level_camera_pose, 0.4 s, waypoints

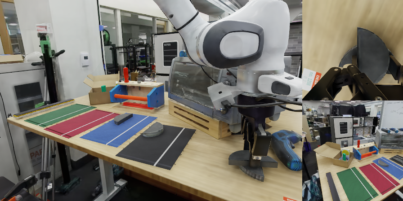R 230 276 416, 0 100 0, 21 0 98, 49. Camera 305, -1 28 96, 100 5 0
R558569354500600500521500598049

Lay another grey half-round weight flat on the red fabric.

R549555355500600500515500599009
